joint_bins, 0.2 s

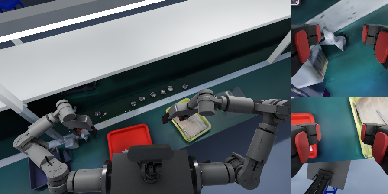R joints 33 66 0 -104 -66 -82 -107, 387 -173 194, 17 20 -96, 17 -97 -17, 106. L joints -144 -40 148 -116 -70 102 -50, 379 460 30, 0 0 -100, -17 -98 0, 106. Camera -115 13 1293, 53 -1 -85, -5 -100 -2

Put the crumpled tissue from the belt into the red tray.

128 128 128 128 128 128 128 255 129 120 125 129 128 136 131 254
